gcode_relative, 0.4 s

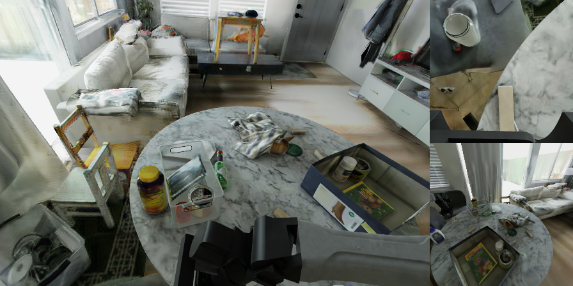R 380 322 59, 25 29 -93, 76 -65 0, 47. Camera 295 453 604, 59 -51 -63, -61 -79 6

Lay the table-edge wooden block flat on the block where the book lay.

G91 G1 X5.7 Y1.1 Z-5.8 A-0.3 B-0.1 C0.6 S46.6
